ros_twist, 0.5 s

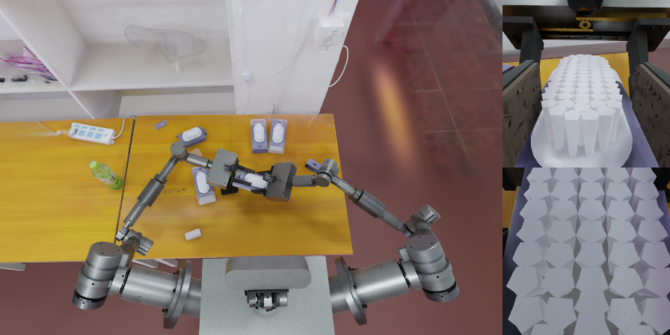R 395 1 119, 23 76 -61, 95 -30 -1, 74. L 402 31 156, -30 -94 -14, -95 30 1, 45. Camera -50 25 1248, 41 0 -91, -2 -100 -1

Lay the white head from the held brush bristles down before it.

right_twist: {linear: {x: 0.000, y: 0.000, z: 0.000}, angular: {x: 0.00, y: 0.00, z: 0.00}}
right_gripper: {position: 0.054}
left_twist: {linear: {x: -0.002, y: -0.007, z: -0.004}, angular: {x: 0.00, y: 0.00, z: -0.01}}
left_gripper: {position: 0.015}
